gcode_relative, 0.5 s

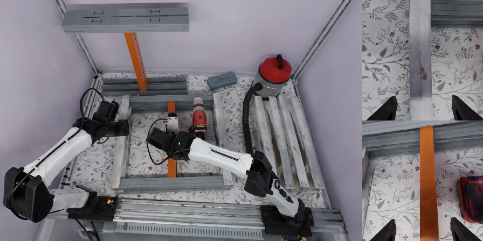R 279 87 139, 63 16 -76, 9 -99 -12, 72. L 306 311 138, 47 -5 -88, 6 -99 8, 68. Camera -99 15 955, 49 3 -87, 5 -100 -1

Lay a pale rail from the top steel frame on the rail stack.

T1 G91 G1 X1.3 Y-2.4 Z-42.8 A-4.1 B1.6 C-0.1 S72.6
T2 G91 G1 X-1.9 Y1.4 Z-42.3 A2.7 B7.7 C0.2 S70.1
